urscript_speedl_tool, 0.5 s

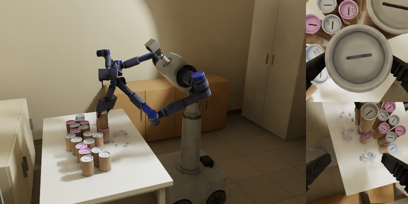R -355 626 2054, 3 91 -42, -100 -1 -8, 82. L -362 751 1795, -36 90 24, 56 0 83, 81. Base. Camera 949, 0 34 94, 100 0 0

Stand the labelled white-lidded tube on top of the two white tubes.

speedl(in_tool([0.000, 0.000, 0.000, 0.00, 0.00, 0.00]), a=5) # right
rq_move(0) # right
speedl(in_tool([0.028, -0.001, -0.063, 0.01, -0.01, 0.01]), a=5) # left
rq_move(0) # left
set_base([0.000, 0.000, 0.000])
